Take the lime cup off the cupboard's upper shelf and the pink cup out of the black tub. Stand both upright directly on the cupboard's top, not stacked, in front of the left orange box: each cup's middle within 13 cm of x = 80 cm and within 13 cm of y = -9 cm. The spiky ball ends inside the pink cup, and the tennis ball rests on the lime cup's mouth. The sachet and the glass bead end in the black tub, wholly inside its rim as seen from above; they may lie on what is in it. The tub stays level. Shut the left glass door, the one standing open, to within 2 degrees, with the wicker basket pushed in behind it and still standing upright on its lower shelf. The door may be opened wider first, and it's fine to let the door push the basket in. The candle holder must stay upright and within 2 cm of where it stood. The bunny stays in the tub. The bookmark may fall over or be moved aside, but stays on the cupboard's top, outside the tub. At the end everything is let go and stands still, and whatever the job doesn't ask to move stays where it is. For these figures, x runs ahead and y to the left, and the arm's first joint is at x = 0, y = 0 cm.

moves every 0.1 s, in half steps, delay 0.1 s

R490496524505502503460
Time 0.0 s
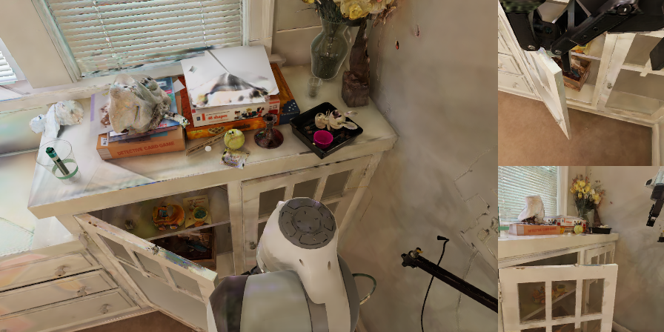C551 R513670313491598519413501451088e537573188

R480490546511504504460
R469486572517506507460
R460484588517508510460
R457484597519510511465
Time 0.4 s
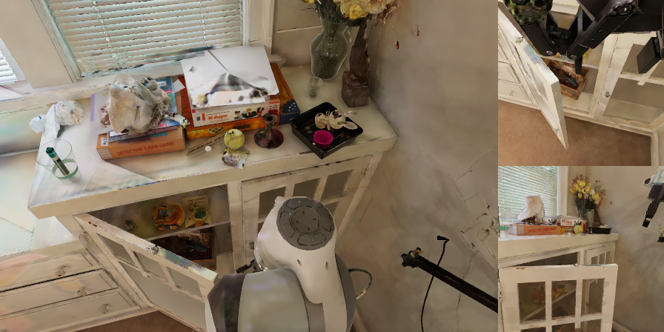C551 R510668320489596526412503452056e537572191

R467488576514510508475
R469490577512510507485
R466488582513510510494
R459484594516510512500
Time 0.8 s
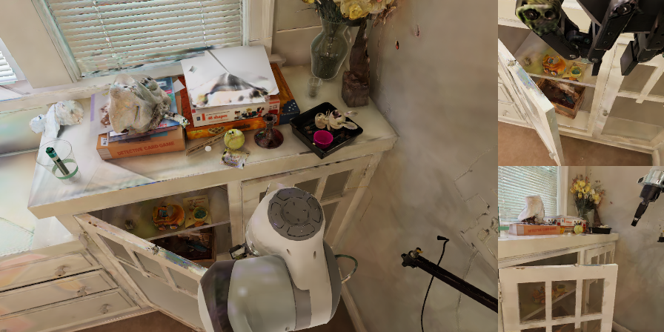C551 R506667330487594533411504455030e535569198

R467488576513508510500
R467492580514508508500
R467490587516508509500
R462488596517510510500
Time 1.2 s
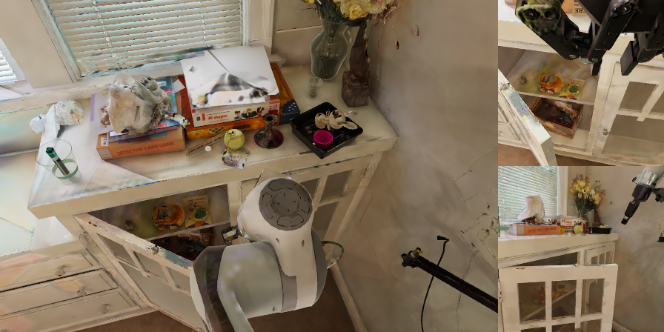C551 R501664342484590542409503459030e532567207

R470492578511508509500
R468494581512508507500
R467492587514508508500
R463490599517510510500
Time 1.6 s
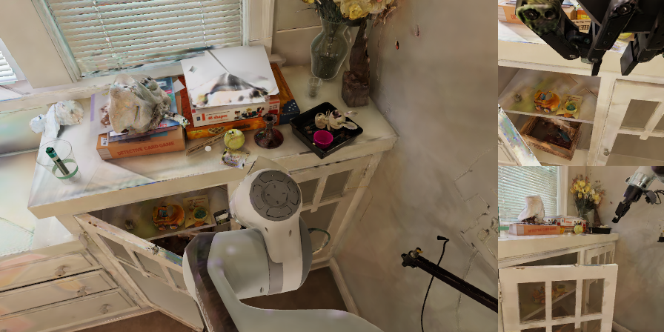C551 R497663351483586547408503461030e530566215

R471494580512508507500
R469496584512508507500
R468494590514508508500
R463492599516508509500
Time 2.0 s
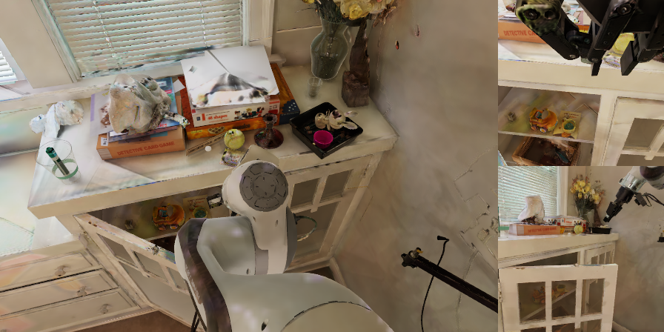C551 R491662363481582555406502465030e525566226

R471496580512506507500
R473498586511504504500
R472498590514504504500
R468494602516504505500
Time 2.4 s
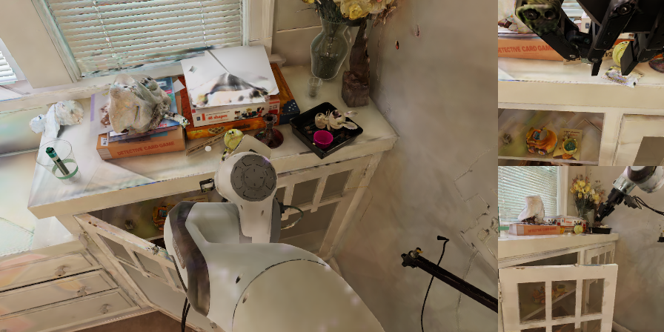C551 R487662373480578559405500468030e520567234

R475496583513502501500
R475500583512502500500
R478500577512504500500
R477498575511504502500
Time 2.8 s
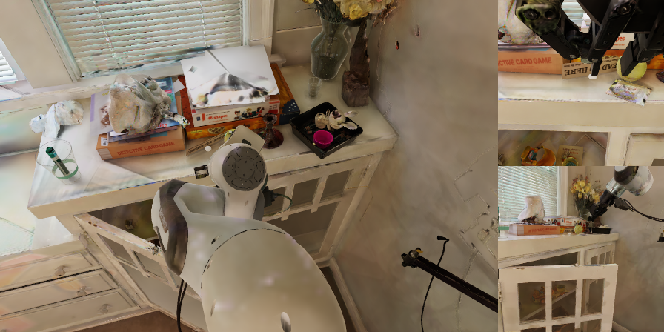C551 R483662383479575563405499470030e514569242

R477496567511502502500
R479496560509500501500
R487496546507500500500
R493496540507500500500
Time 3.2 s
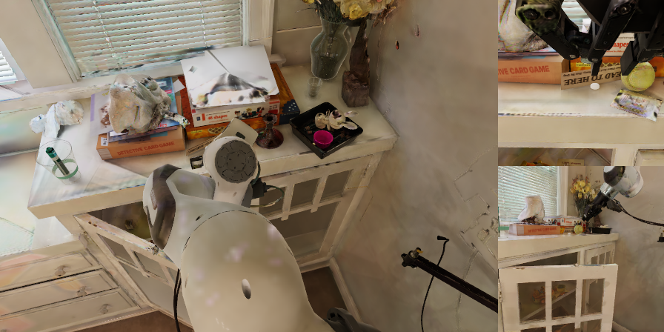C551 R479663391479572566404499471030e509572248

R494496534507502500500
R493496531507502500500
R493496531507500500500
R492496530506500501500
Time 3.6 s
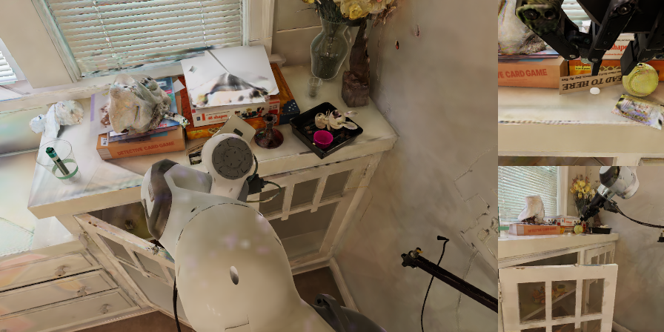C551 R478663394480571567404499472030e507573251

R493496531
R496494526
R498494520
R498494515
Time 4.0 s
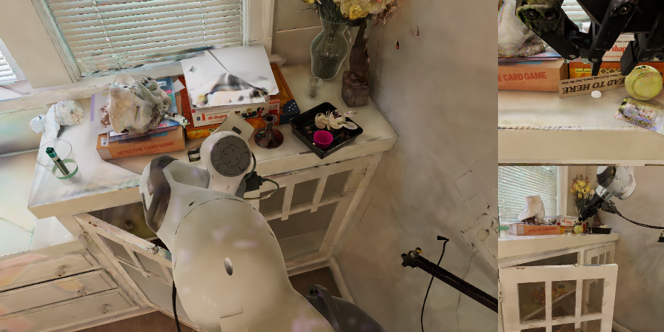C551 R477663397479570568404499472030e506574253

R498494511
R499494509
R500496507
R501498505
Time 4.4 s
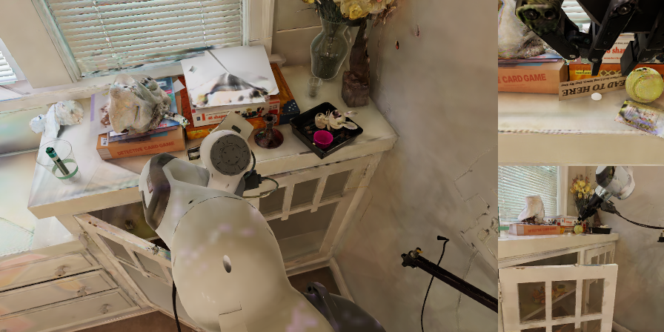C551 R477663398479570568404499472030e506575254

hold
hold
hold
hold
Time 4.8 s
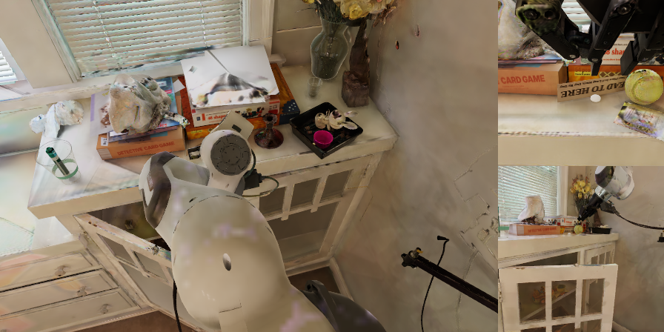C551 R477663399479569569404500471030e506575254

hold
R493516512491498495500
R486532527480494491500
R481550544470488484500
R479562560463488480500
R480564565465490481500
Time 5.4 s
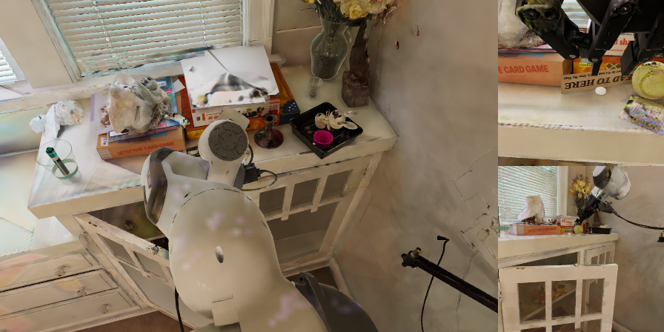C551 R474668402478578559406500465030e503579259

R483562569469494482500
R486556564479498485500
R492548558485500486500
R497542552490502489500
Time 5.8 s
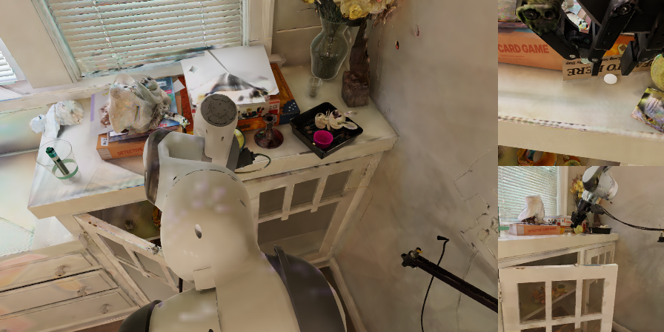C551 R470675409480585549408501461030e498586268

R501534545493504491500
R503524534494504494500
R503520527494504494500
R502518520495504497500
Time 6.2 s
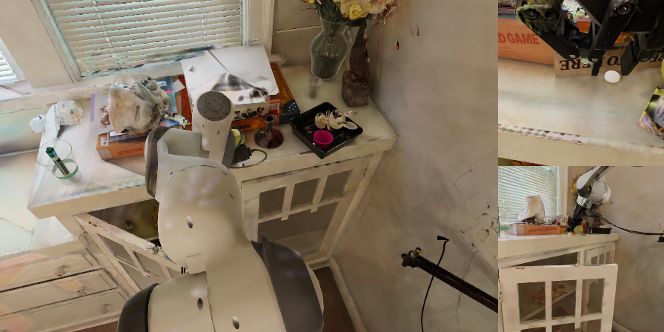C551 R469681416482586548408503460030e495593274

R500516516495504497500
R500514512495504497500
R500516507495504497500
R501516503494504499500
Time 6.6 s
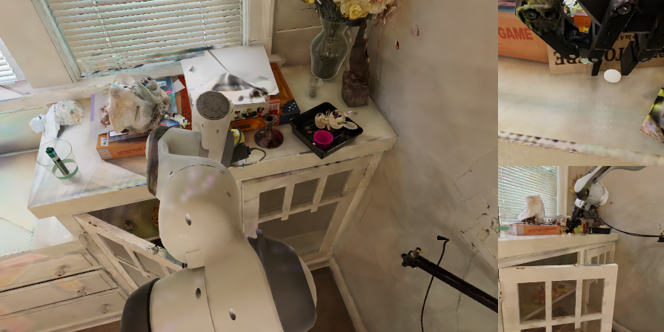C551 R469683419482586548408503460030e495595276

R503518499494504499500
R504512498496504500500
R504506498496504500500
R505506496496504500500
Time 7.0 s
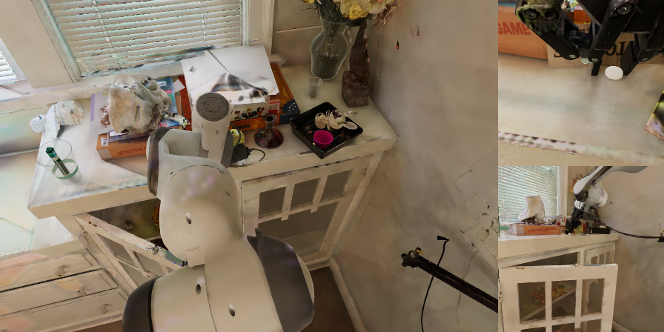C551 R469685419482586547408503460030e494597277

R505506496497504498500
R505506496497504498500
R505506496497504498500
R505506496497504498469
R505506496495502497469
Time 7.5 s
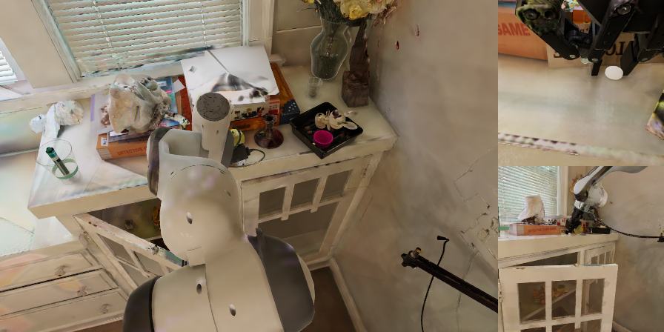C551 R469685419482586547408503461029e495597278

R505506496495500497472
R505506496498500496482
R505506496499500497482
R505506496499500497482
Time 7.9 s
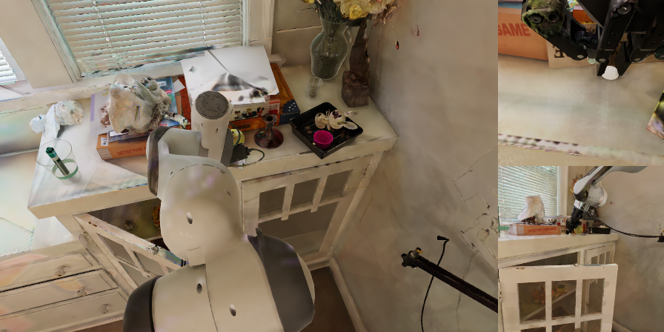C551 R469685419483587547408502461018e495597278

R505506496
R505506496
R505506496
R505506496
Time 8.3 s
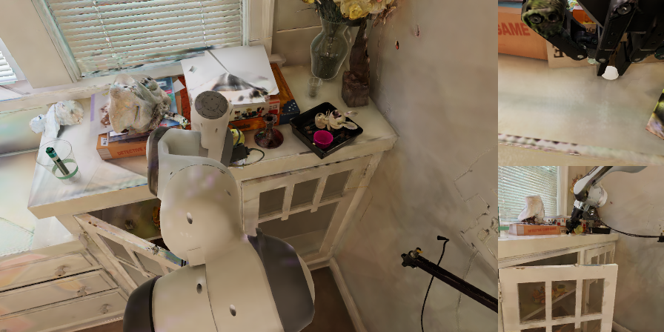C551 R469685419483587547408503461018e495597277

R505506496
R505506496
R505506496
R505506496
R505506496
R505506496
R505506496
R505506496
R509484484
R512462472
R523434460498502499490
R531406451499504502490
R557384459498510503490
R581374469497516505490
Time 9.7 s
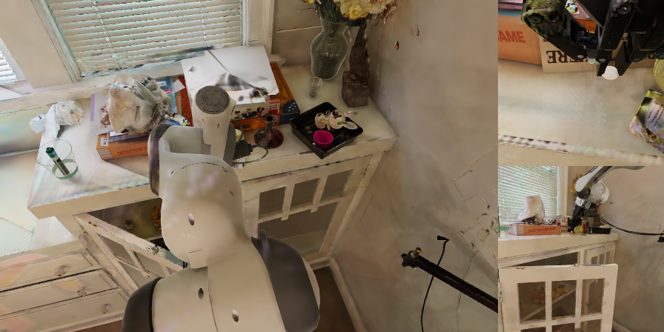C551 R472679418486587546407505463018e496594275

R592392482497520505490
R590414493497520505490
R582434502498520503490
R555454505498514503490
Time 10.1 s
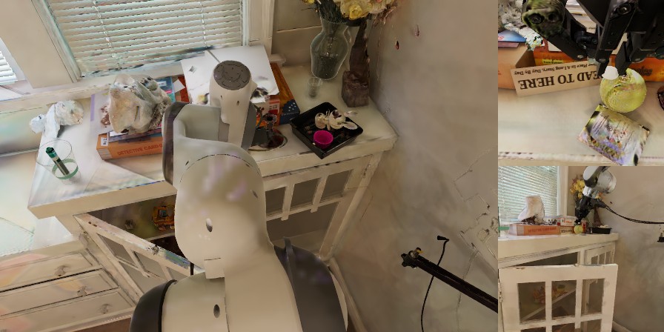C551 R487666417489588546404503472018e500588272

R554460511498514503490
R560464517500516504490
R574464525501518503490
R560468524502514501490
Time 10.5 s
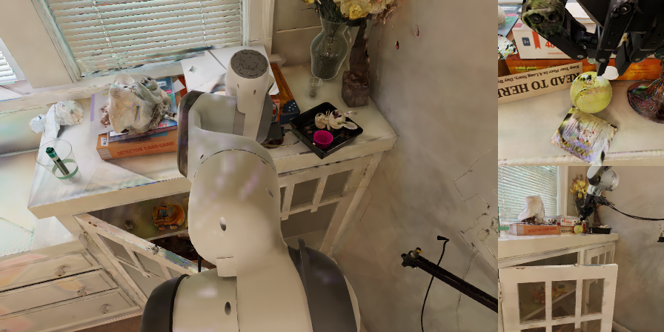C551 R497662419493589545402502481018e503588272

R562476529502516501490
R564480533501516503490
R574484536499518502490
R560484533502514501490
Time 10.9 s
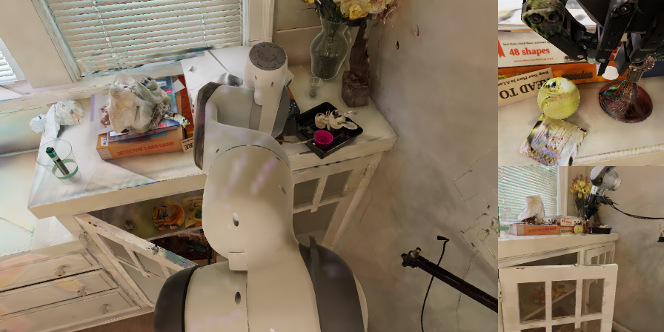C551 R511661422497590544400501491018e506590275

R560482536502516501490
R562482537501516503490
R570480539501518503490
R556480535502514504490
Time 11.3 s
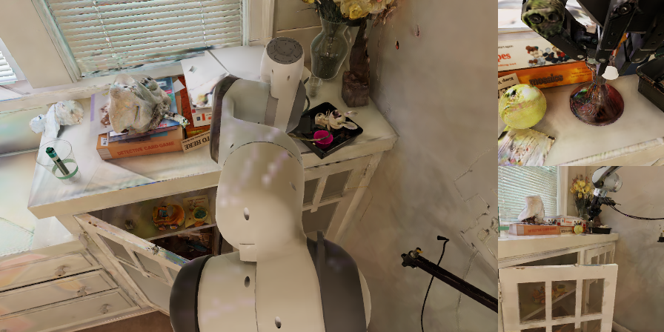C551 R521661424501590543400502498018e508593278

R557484538502514504490
R558486539502514504490
R568488542502516504490
R573498545504514505490
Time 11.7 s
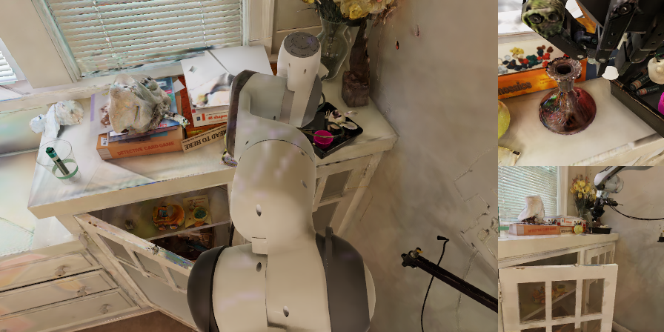C551 R533662428505591541400502507018e512598283

R572508547504510505490
R547508542506506506490
R535518539506502506490
R523522537505498508490
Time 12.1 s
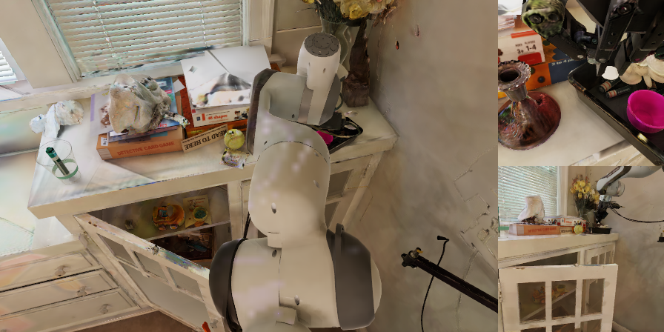C551 R548666431509591540401503515018e517605288

R513520533505496508490
R504520528507496509490
R496516526508494507490
R489512523508494507490
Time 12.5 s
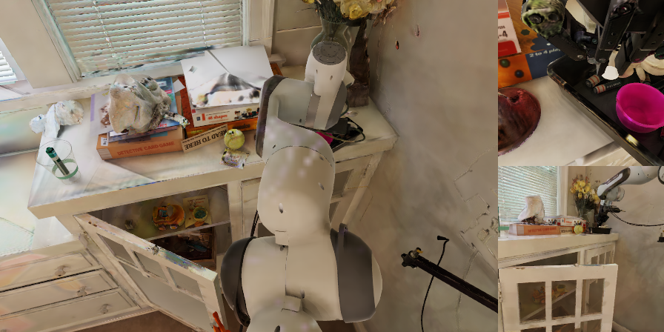C551 R553673433510592538401503517018e519610291

R484502523509492508490
R481498524510492506490
R482494522510492506490
R482494522510492506490
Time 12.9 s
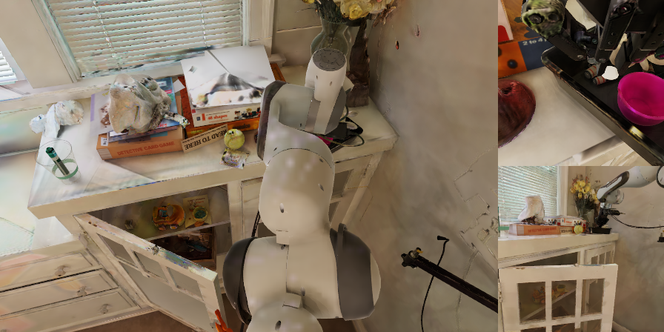C551 R553677433509592538401503517018e520612292

R483496520510492506490
R483498520510492506490
R484496519510492506490
R483490518510492506490
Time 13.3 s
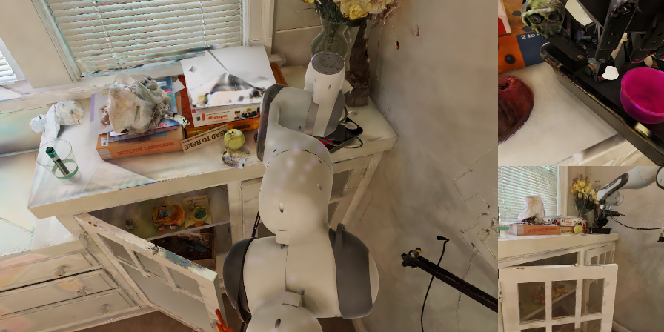C551 R553679434510592538401503516018e520613293

R484484516509492508490
R482480515509494508514
R482480515509494508512
R482478515510494506512
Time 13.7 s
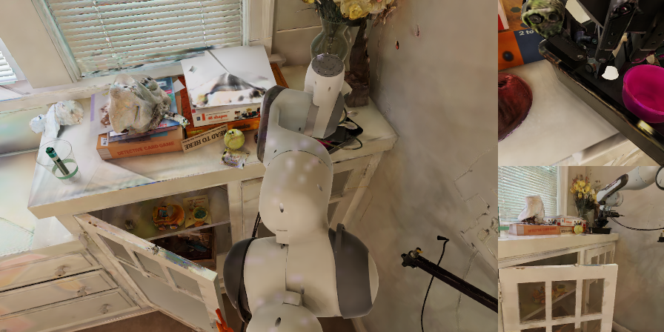C551 R552680434509592539401503516025e520614293

R486482512509494505500
R490486506505496503500
R494490499
R496492495
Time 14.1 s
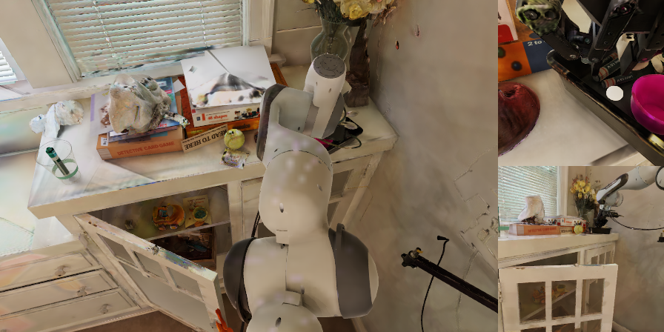C551 R551678437506590543401500514030e520614293

R499496495
R500500493
R501502494
R500502496
